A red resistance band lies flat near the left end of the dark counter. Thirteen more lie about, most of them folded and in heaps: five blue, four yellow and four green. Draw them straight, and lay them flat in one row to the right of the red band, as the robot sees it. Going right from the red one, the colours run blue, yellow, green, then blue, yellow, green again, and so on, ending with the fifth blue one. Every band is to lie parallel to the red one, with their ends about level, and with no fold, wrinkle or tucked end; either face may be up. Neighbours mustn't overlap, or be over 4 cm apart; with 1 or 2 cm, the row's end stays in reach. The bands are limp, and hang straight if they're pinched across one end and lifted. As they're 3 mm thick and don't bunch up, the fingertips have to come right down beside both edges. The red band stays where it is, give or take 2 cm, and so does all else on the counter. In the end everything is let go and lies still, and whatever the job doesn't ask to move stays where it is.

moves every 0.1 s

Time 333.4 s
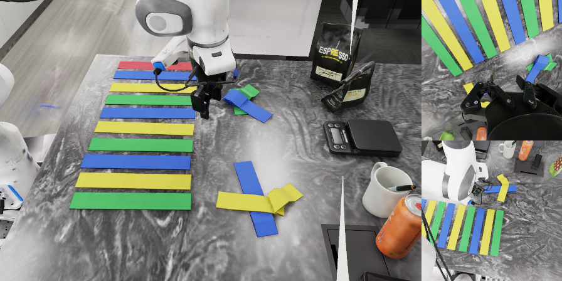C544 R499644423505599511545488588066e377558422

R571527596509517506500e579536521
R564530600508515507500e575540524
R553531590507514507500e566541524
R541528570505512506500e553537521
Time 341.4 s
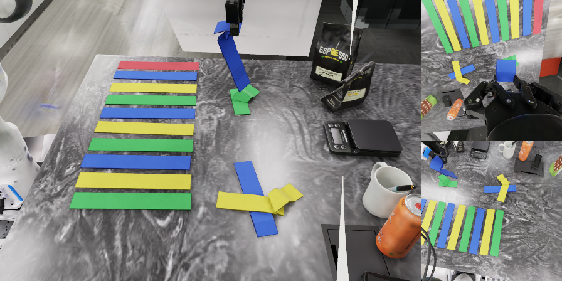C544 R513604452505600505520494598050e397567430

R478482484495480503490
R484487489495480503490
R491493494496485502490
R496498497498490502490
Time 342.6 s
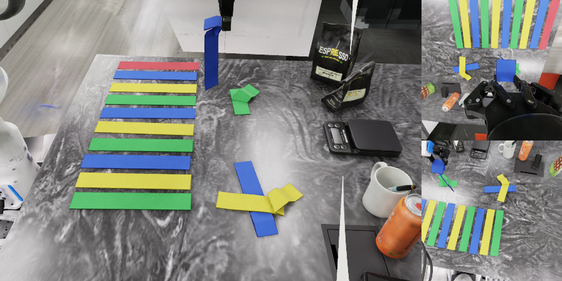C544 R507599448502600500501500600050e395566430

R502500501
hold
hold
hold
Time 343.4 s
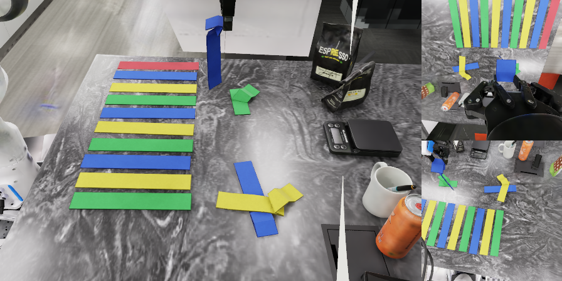C544 R508599448502600500501500600050e396567430

hold
hold
hold
hold
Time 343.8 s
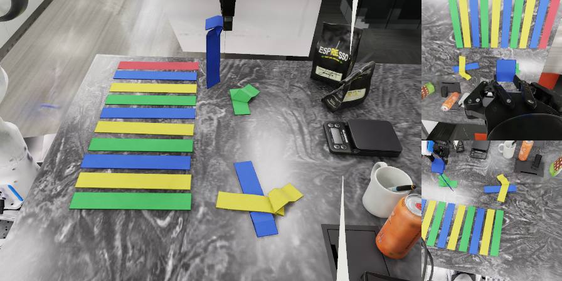C544 R508599448502600500501500600050e396567430

hold
hold
hold
hold
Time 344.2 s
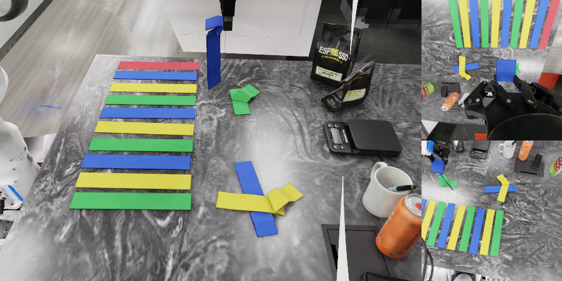C544 R508599448502600500501500600050e396567430

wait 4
R499504499
R500508498
R501522497
R503535495
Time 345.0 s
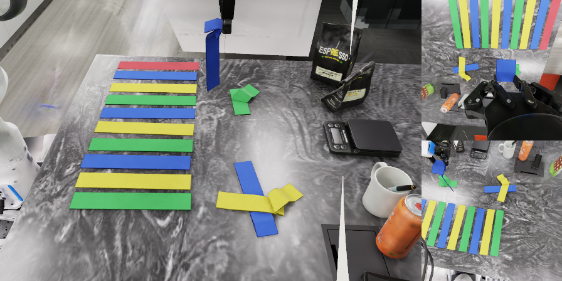C544 R508602448501600500501500600050e395566430

R504532496
R503537494
R503539493
R502538493
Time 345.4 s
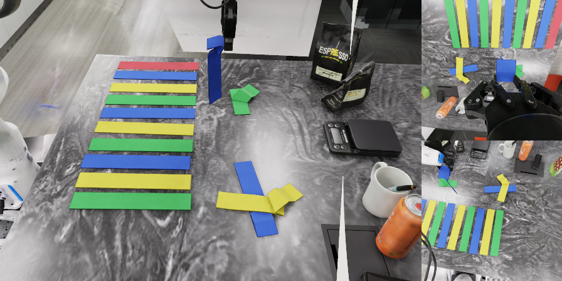C544 R509613447500600500502500600050e393565429

R503541492
R504543492
R505540492
R510540491500500498490
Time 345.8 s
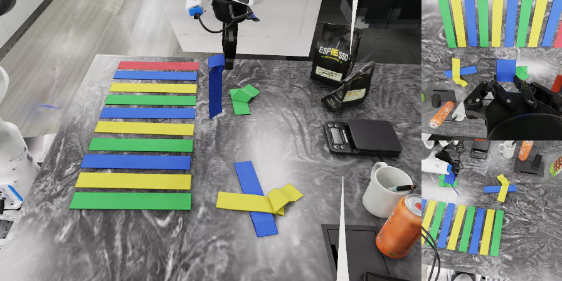C544 R510626446500600499503501600050e392564429

R516540490501502498490
R518533490501502498490
R530527489501504498490
R540523488501505498490
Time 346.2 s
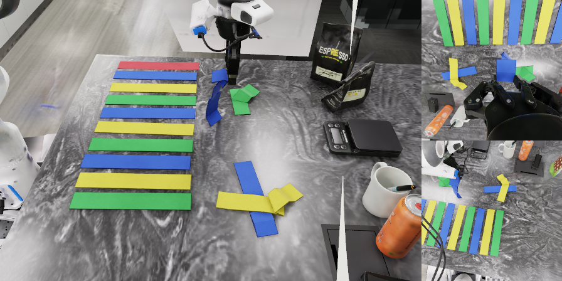C544 R513635443500600499505501600050e395566428

R548524488501506498490
R555525488501506498490
R551523491501506499490
R549527493501506499490
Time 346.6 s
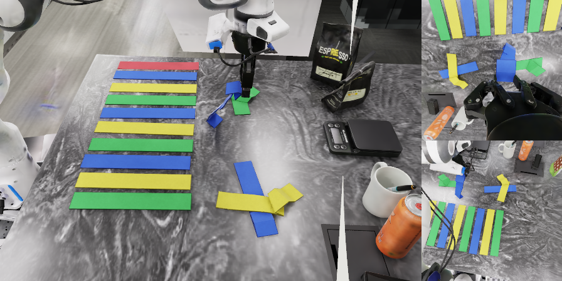C544 R523642439500600499510501600050e404572428

R546531494501505499490
R543534495501505499490
R543536494501505499490
R544538494501506499490
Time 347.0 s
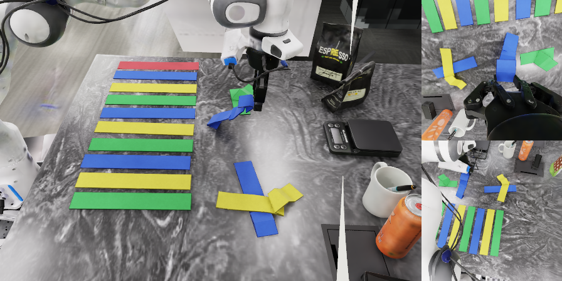C544 R532652436499600499514501599050e413580428

R544537494501506498490
R544538494501506496490
R544539494501505494490
R543538495501505493490
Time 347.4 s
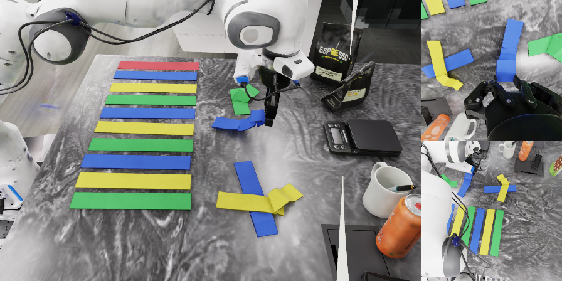C544 R541663434500600499519501598050e421590428

R542539495501506492490
R541539494501506491490
R534530496501505493490
R529522496501504493490
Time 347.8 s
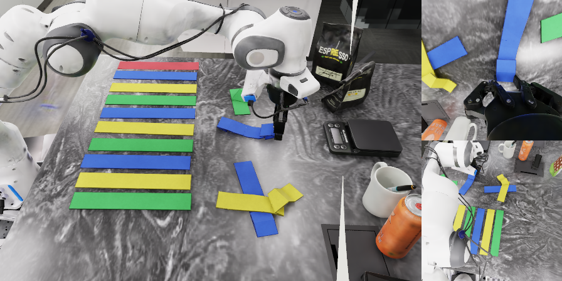C544 R548674432505600499523499597050e425597427

R527514497501502493490
R522508498501501494490
R517504499500501495490
R513503500500501496490
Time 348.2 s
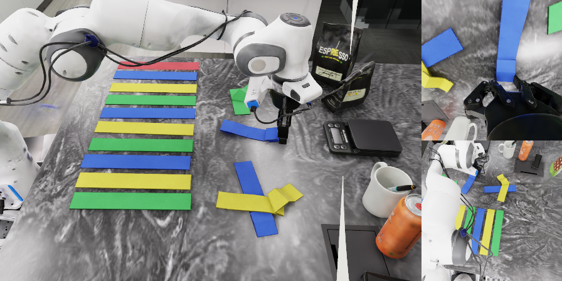C544 R552676431509600500524498597050e426599427

R512502500500501497490
R511503500500501497517
R510503500500501498517
R509503501500500498517
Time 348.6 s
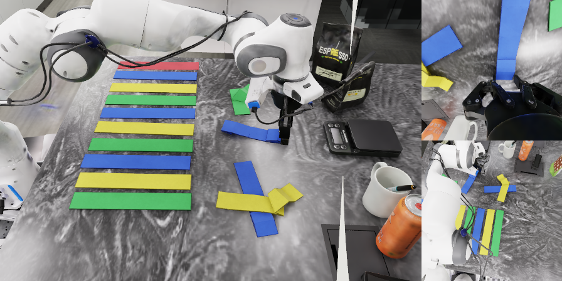C544 R553676431510600500525498597055e427599427

R507502501500500499512
R504500502
R502498501
R498485501
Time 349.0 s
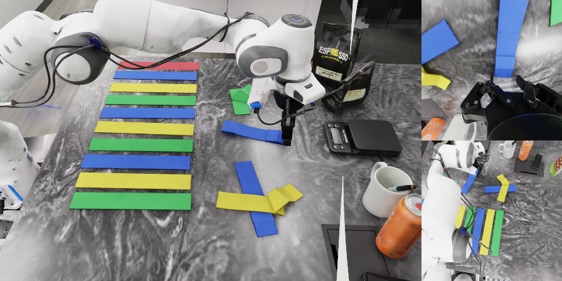C544 R555677432511599500525497597067e428602427

R494473501
R480456504
R465443506
R464453505
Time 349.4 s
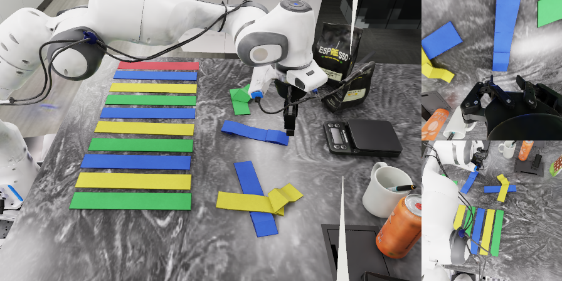C544 R555666433515599500524496597067e426598428

R465468503500500504500
R470487499500500504500
R475499497499500505500
R479504497499501504500
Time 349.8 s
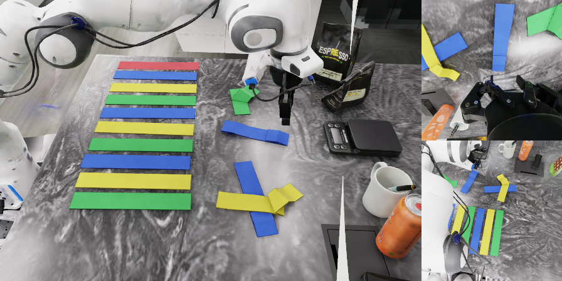C544 R552660434514599500524496597067e422592428

R482502498500500504500
R484501498500500503500
R487501499
R490504499
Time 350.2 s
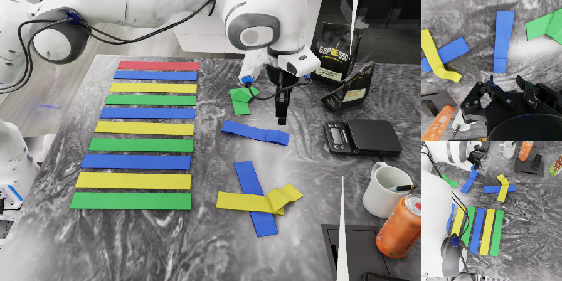C544 R548659434512599500525497597067e420589428

R494506499
R497506500
R500504500
R502502500
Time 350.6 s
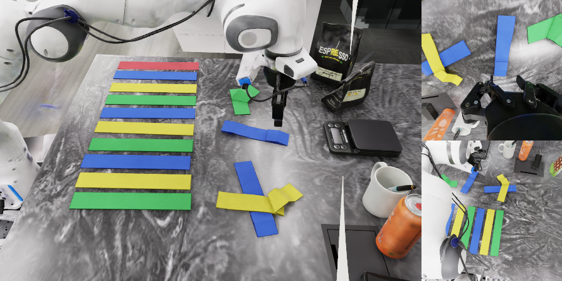C544 R547660433511599500525497597067e420588428

R503500501
R504499501
R504499501
R504499501
R504499501
R503499501
R503500500
R503501500
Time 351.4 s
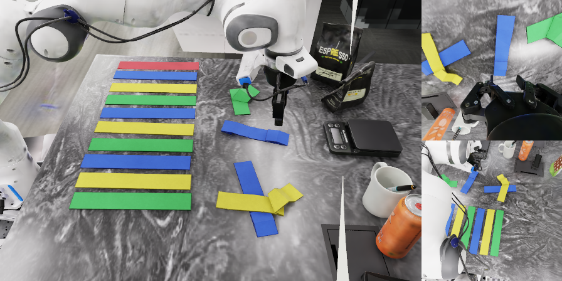C544 R547660434511599500525497597067e420588428

R502502500
R502502499
R502502499
R502502499
hold
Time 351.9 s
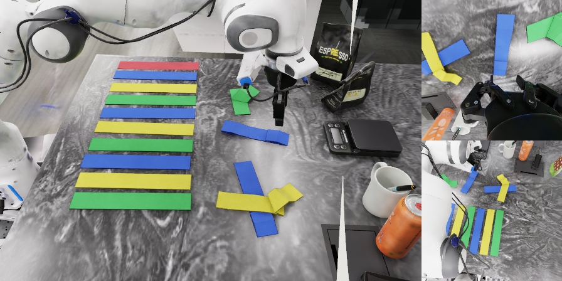C544 R547660434511599500525497597067e420589428

hold
hold
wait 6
R495508501499501502500
R492516501499501504500
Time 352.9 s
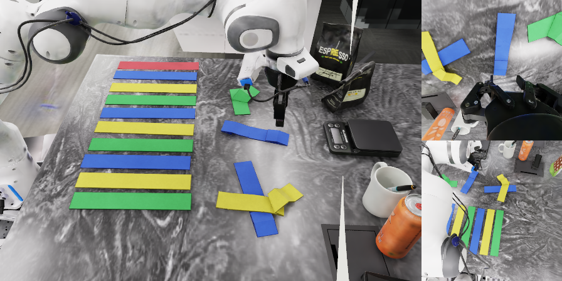C544 R547661434511599500525497597067e420589428

R489523501499502505500
R489528502499502506500
R490529502499503505500
R491528502499503505500
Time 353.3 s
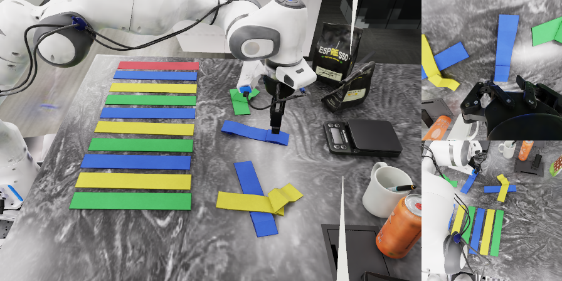C544 R546667434506600500524499597067e422591428

R493524502500503504500
R494518502500503503500
R495514502500503502500
R496511502500503501500
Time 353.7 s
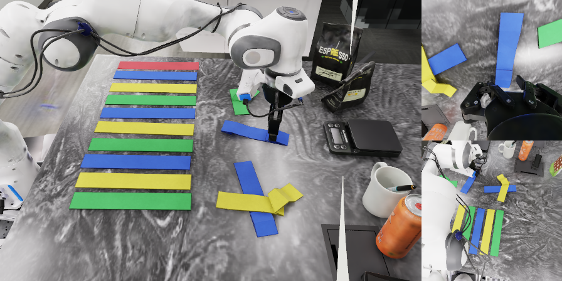C544 R544674434503600499525500597067e423594428

R497510502500503501500
R498509502500503500500
R498508502500503500500
R499507502500503499500
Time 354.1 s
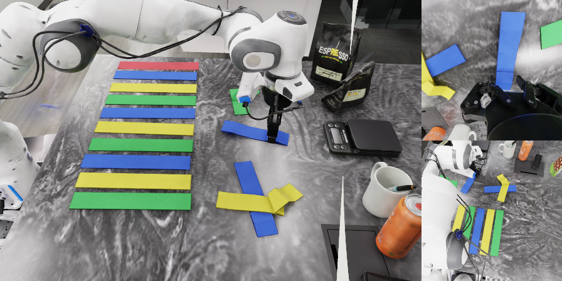C544 R544677434501600499525500597067e424595428

R499506502500503499500
R500505502500503499500
R500505502500503499500
R500504502500503499500
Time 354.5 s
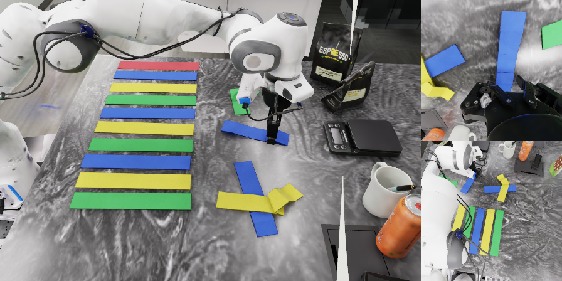C544 R544677434501600499525501597067e424595428

R500504502500503499500
R500503502500503498500
R500503502500503499500
R499502502
